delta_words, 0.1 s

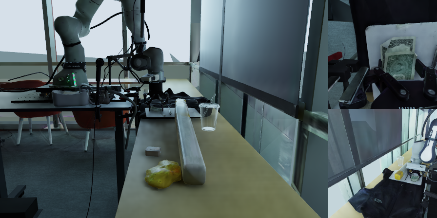R -44 333 1469, 1 100 0, 100 -1 8, 70. Camera 365, 0 22 98, 100 0 0

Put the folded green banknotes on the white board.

R left 1 up 20 away 4 tipaway 0 open 11
